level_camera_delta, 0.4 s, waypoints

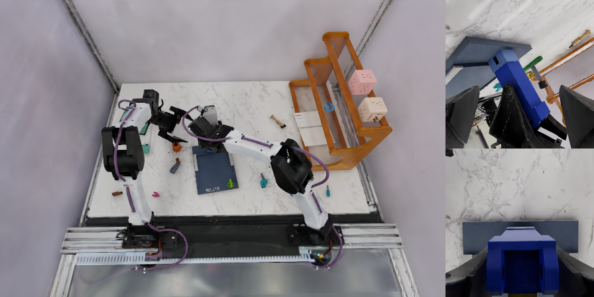R -62 867 544, -12 69 71, 99 -1 17, 50. L -157 857 582, 61 78 17, 40 -48 78, 86. Camera 953, -1 87 50, 100 1 0

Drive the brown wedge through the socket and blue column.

R499494499501500502501 L500500500500500500501
